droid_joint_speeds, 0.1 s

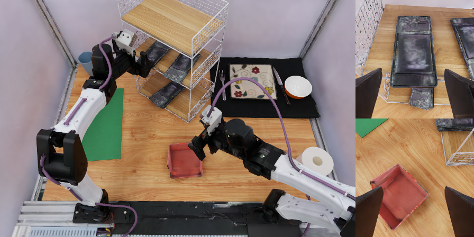R joints 50 56 41 -7 -1 1, 217 -45 209, 58 71 -40, 77 -63 -1, 87. L joints -9 94 77 8 25 3, 497 156 295, 82 -55 -17, -56 -83 2, 87. Camera -162 5 971, 51 2 -86, 1 -100 -2

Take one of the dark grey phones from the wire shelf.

[-0.01, -0.01, 0.00, 0.03, -0.02, -0.03, 0.00, -0.04, 0.15, 0.02, 0.13, -0.02, -0.02, 0.00]
